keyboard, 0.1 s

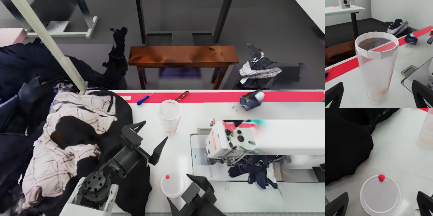R 45 537 28, -58 56 59, 71 -1 70, 88. L -35 460 184, 62 19 76, 78 0 -63, 89. Camera 621, -2 86 51, 100 2 0

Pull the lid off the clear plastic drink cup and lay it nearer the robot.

R> z2
